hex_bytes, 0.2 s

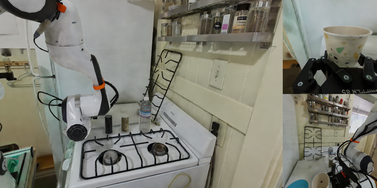R -309 413 803, -27 25 93, 96 2 27, 71. Camera 496, 2 33 95, 100 -5 0

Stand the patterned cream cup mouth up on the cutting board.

8098028028008008002A6
